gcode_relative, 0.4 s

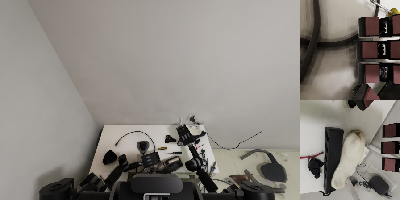R 621 -274 147, 41 72 -57, 89 -45 7, 66, tips -26 91 162, -18 158 184, -23 181 160, -21 200 131. L 392 -13 -1, -48 -70 -53, -87 46 17, 7, tips -15 -101 153, -31 -102 124, -39 -124 103, -37 -141 77. Camera -51 12 1410, 68 2 -73, 1 -100 -2

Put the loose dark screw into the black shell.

T1 G91 G1 X0.0 Y0.0 Z0.0 A0.0 B0.0 C0.0 S65.1
T2 G91 G1 X-1.3 Y3.8 Z0.3 A0.0 B0.0 C0.0 S6.1
